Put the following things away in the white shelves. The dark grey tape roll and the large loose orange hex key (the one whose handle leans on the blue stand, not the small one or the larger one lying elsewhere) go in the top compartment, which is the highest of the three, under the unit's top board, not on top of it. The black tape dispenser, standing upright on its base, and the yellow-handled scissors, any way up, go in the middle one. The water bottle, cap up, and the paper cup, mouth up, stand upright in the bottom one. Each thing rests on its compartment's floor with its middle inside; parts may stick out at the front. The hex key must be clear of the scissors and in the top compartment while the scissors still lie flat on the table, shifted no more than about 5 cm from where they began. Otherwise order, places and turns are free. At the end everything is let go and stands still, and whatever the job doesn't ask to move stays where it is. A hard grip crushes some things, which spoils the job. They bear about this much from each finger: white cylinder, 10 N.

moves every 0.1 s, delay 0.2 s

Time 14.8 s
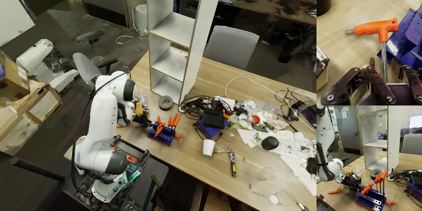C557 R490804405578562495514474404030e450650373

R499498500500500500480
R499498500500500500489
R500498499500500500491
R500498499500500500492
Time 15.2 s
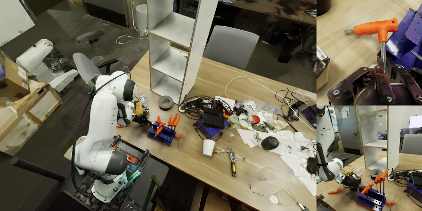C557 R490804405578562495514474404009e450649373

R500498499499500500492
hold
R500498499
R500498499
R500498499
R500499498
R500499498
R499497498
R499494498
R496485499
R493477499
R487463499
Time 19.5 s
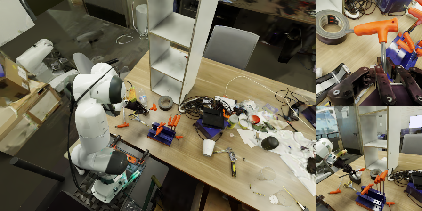C557 R482759414576565503522480405009e442620343

R500412508509489508492
R500415509508489508492
R501417510508490508492
R502418513508490508492
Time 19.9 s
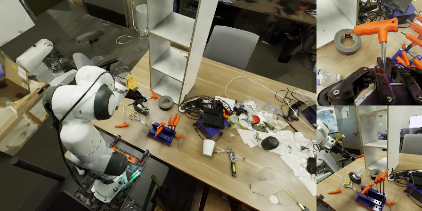C557 R482732420570570515532488406009e438610321

R503419515509489508492
R504419519509489507492
R504419522509489507492
R504418526509489507492
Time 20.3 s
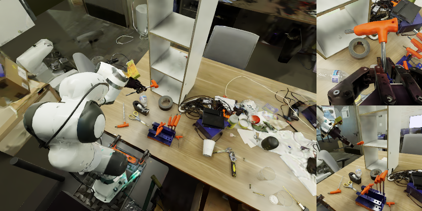C557 R483708425563573526540497409009e435608303

R504419529509489507492
R505420532509489507492
R506421535509489506492
R508423538508490506492
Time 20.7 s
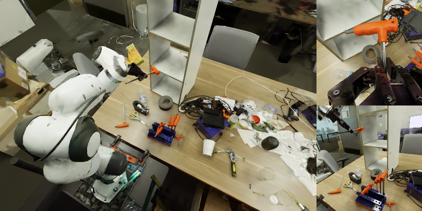C557 R484680433554575538550509414009e435608293

R510424541508490506492
R515429545507491506492
R519433550506491506492
R526448556505493505492
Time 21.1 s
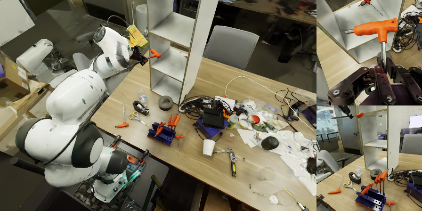C557 R486659441545575549557519420009e437608293

R530460563504494503492
R535478567502497502492
R537491570
R540499572
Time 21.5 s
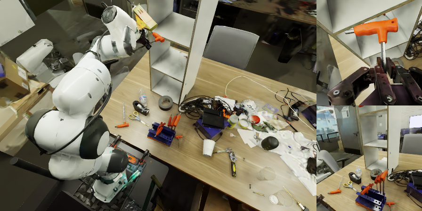C557 R493644455536574557561527426009e441608304

R541503573
R542503572
R544503571
R545502570
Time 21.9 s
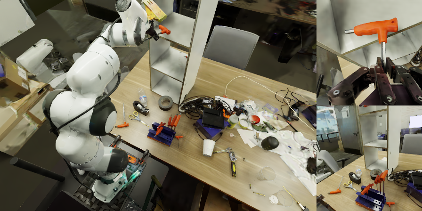C557 R501645470535575557561527426009e444610320

R547502569
R546504564
R543506561
R536510551
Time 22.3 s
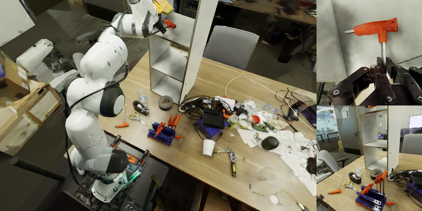C557 R512646488535575556562527426009e448618340

R530512542
R523514531
R518514522
R514511514
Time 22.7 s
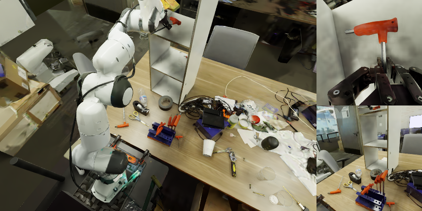C557 R518648497536575556562526426009e451625351

R511509510
R510506507
R509504505
R509504505501500500522
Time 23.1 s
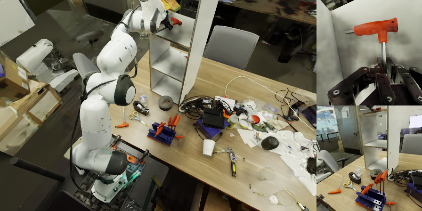C557 R519651500537574556562526426009e453629355

R509504504501500500522
R509504504501500500521
R506504504500500500513
R503504504
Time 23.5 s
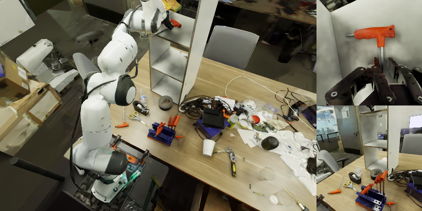C557 R521651500536574556562526426028e454630356

R500503503
R499502502
hold
hold
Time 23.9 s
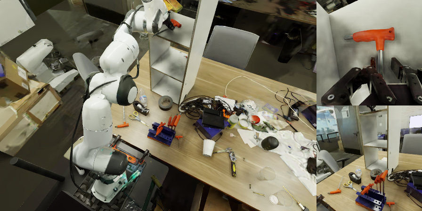C557 R522652501536574556562526426030e454631357

R500499498
R500499498
R500500497
R500500497
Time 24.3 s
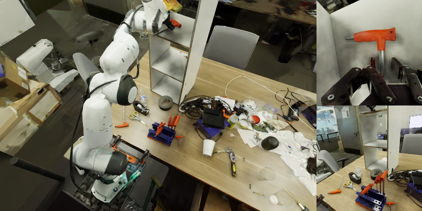C557 R522651501537574557562526426030e454630356

R500501498
R499501498
R499501498
R498498496
R497496494
R491491485
R485486476
R474485459
R464486445
R456493433500503500500
R452499425501505502500
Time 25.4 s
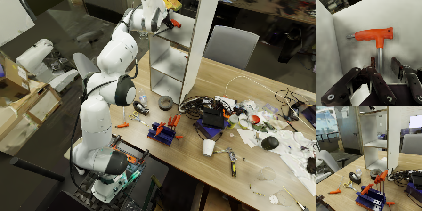C557 R518647496536574557562526426030e452625350

R451514425503513506506
R453526428505520511506
R457540436508530515500
R460549445510536519500
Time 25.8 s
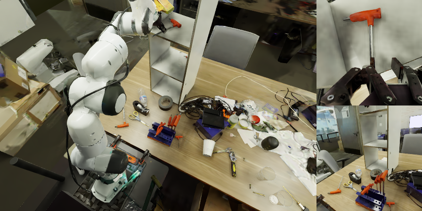C557 R506645479538576553553529421037e446614333

R464555453512541520500
R467557459513544520500
R470557464514545518500
R472557466514546517500
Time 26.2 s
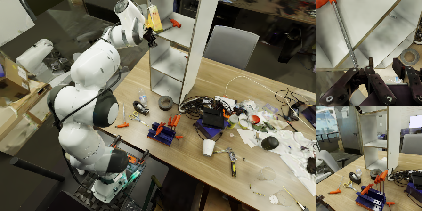C557 R496660465540580543512543410037e442610321

R474557468515547516500
R476557469515548515500
R477557469515549513500
R479556470515549511500
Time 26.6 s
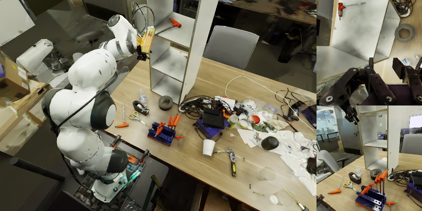C557 R487679458543584533462550422037e441609319

R480556472515549509500
R481557475516549508500
R483558478516549506500
R484560480516550505500
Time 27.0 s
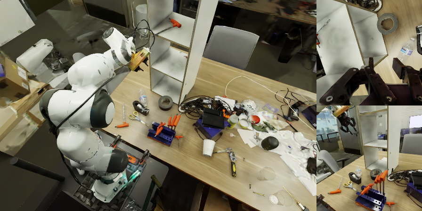C557 R480697449545586522424550458037e440610320

R484560481516550503500
R484561483516550502500
R484561484516549500500
R483561485517549498500
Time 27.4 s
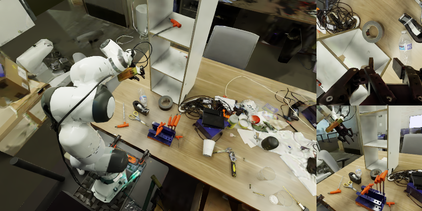C557 R473718441547588508412546515037e439612327

R483561485517549496500
R483561485517549495500
R484561486517549493500
R485561487517548492500
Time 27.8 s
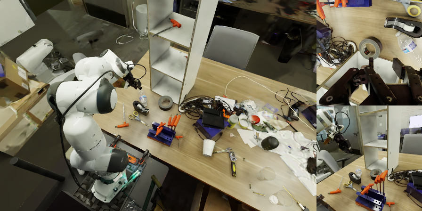C557 R468735436548588497428541557037e439615335

R486561488517548490500
R487561491517548489500
R489561493517548487500
R490563494517548486500
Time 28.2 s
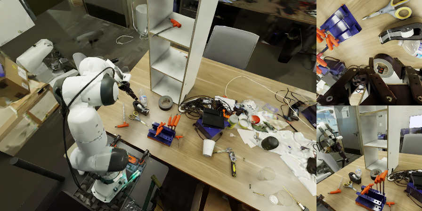C557 R461756428548586484474531591037e437622348

R491564493517548485500
R491565493516548484500
R493561494515544484500
R495556496514540484500
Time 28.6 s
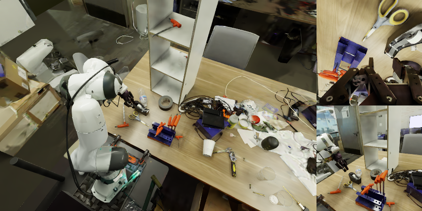C557 R458772423548584474518519597037e434630358

R497543500511531486500
R499530503508523489500
R501516506506514492500
R502505507504507494500e487510506
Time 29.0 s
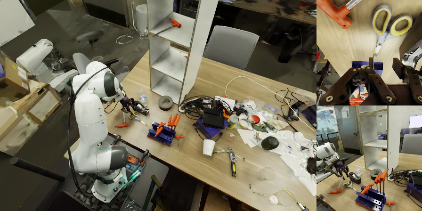C557 R455788420547581466551506586037e431640367

R503499506503504495500e489505502
R502497505502502496500
R501498504502501496500
R502499503502501496500
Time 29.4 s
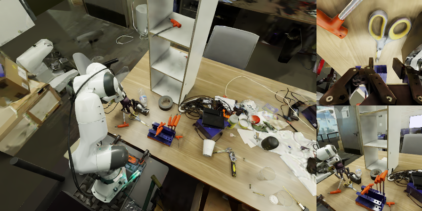C557 R455789421547581465556503583037e429643369

R502500502501501497500
R501500502
hold
hold
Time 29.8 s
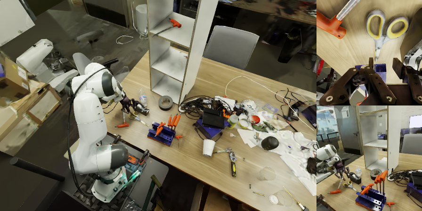C557 R455789421549580465557501582037e428643369

hold
hold
hold
hold
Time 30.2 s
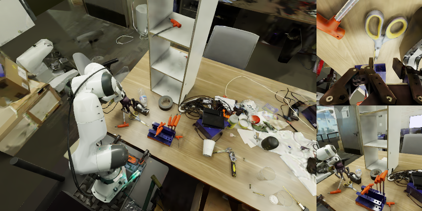C557 R456789422549580465557501582037e427644370

R502503498
R504506497
R509514494
R514522491
R518530489e494515508
R520537489e493518510
R518536488
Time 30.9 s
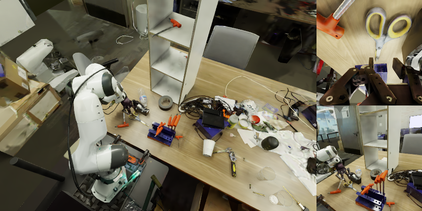C557 R460794419550579464558501581037e427647372

R513532488
R508525490501499503500
R505520494502499503500e490510503
R504516497503499503500e488508502
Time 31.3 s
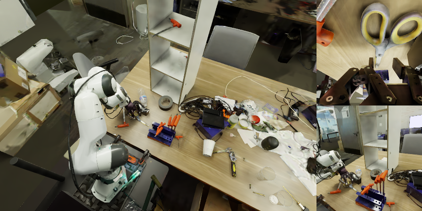C557 R465803416551578463558501581036e425652374

R504515498502498503500
R504513499501498503500
R504512499501498504500
R503509501501498504464e493504501
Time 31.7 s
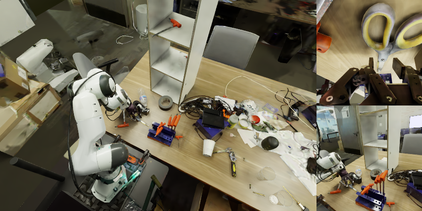C557 R466805414551578463559499581036e423654375

R502507502501497504464e491503500
R501506503501497503466
R500505502501497503476
R499506500501497503481
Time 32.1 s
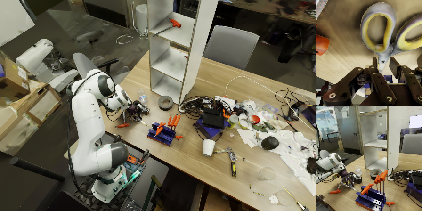C557 R467806415551578463560499580019e421655375

R499506500501497504482
R499506500501498503482
R499506500501498503490
R498503500501499503490
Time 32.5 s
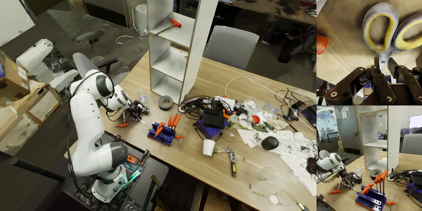C557 R467806415551578464559500581018e420655375

R498500501501499503490
R496491502501499503490
R494481503501499503490
R490463506501499503490
R486447508e494461476
R484436506e494455471
R482431501
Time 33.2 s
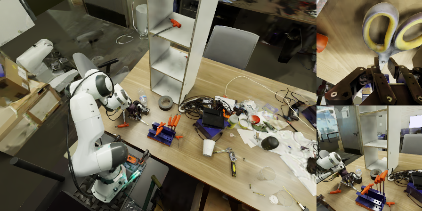C557 R465800419550580466557499582018e419651372

R483441496
R487453493
R493469489
R498481486
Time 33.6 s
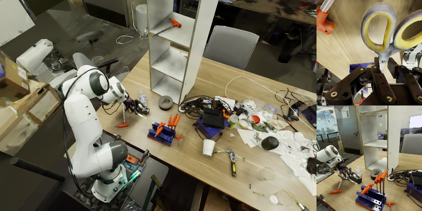C557 R461787422550580467557498582018e418645368

R500488486
R500490487
R499490488
R498489490
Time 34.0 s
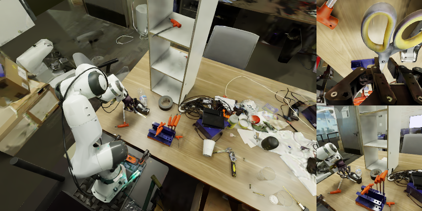C557 R461785421550580467557499582018e418642366

R498490491
R498491494
R498494496
R498497498
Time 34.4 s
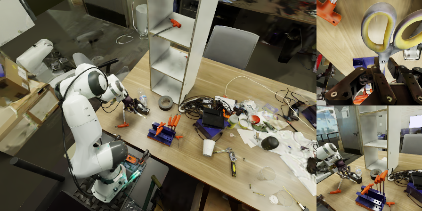C557 R461783419549580465558500582018e418640365

hold
R499502500
R500503501
R500503502
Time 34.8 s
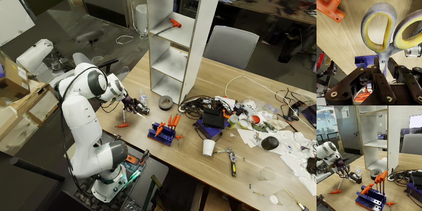C557 R460782418549580465558501582018e419639364

R500502502
R500502502
R500502502
R500502502
R500502502
R502497503500497500490
R503491504500493500490
R507476508500484500490
R511461512501476499490
R516444516502468500490
